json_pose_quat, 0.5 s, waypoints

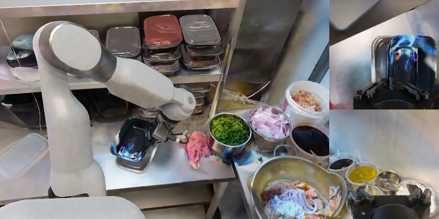R 662 -319 302, 79 21 -58, 28 -96 2, 88. L 253 436 105, -27 25 -93, -68 63 37, 7. Camera 106 -73 922, 25 60 -76, 92 -39 0
{"right": {"position": [0.662, -0.319, 0.302], "rotation": [0.054, -0.878, -0.131, -0.457], "gripper": 0.088}, "left": {"position": [0.253, 0.436, 0.105], "rotation": [0.076, 0.391, -0.901, -0.173], "gripper": 0.007}}

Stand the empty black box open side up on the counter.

{"left": {"position": [0.141, 0.476, 0.090], "rotation": [0.104, 0.503, -0.840, -0.174], "gripper": 0.000}}
